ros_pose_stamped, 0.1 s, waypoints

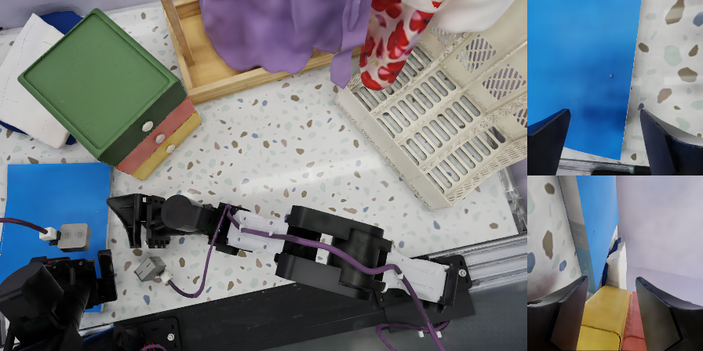R 271 270 58, 15 97 -21, 5 21 98, 53. L 153 353 56, 53 16 -83, -9 -97 -24, 74. Camera 147 -4 758, 18 -3 -98, -21 -98 0
right_pose: {position: {x: 0.2712, y: 0.2700, z: 0.0582}, orientation: {x: 0.070, y: 0.775, z: 0.627, w: 0.043}}
right_gripper: {position: 0.0532}
left_pose: {position: {x: 0.1527, y: 0.3526, z: 0.0556}, orientation: {x: -0.954, y: 0.075, z: -0.272, w: 0.103}}
left_gripper: {position: 0.0740}

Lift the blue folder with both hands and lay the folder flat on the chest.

right_pose: {position: {x: 0.2712, y: 0.2698, z: 0.0599}, orientation: {x: 0.072, y: 0.775, z: 0.627, w: 0.039}}
right_gripper: {position: 0.0536}
left_pose: {position: {x: 0.1527, y: 0.3526, z: 0.0556}, orientation: {x: -0.954, y: 0.078, z: -0.270, w: 0.105}}
left_gripper: {position: 0.0744}
